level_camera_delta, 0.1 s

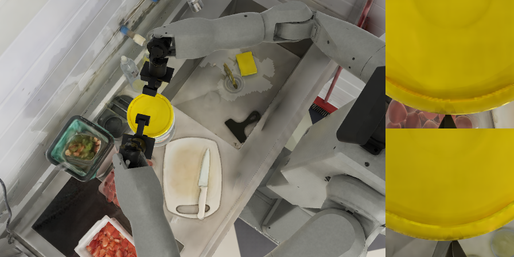R -130 1102 386, -15 91 -38, -97 -5 25, 0. L -172 1104 201, 4 91 41, 97 6 -22, 0. Camera 1499, 0 98 21, 100 0 0

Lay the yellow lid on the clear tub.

R502502496498498500500 L502502499502501500500
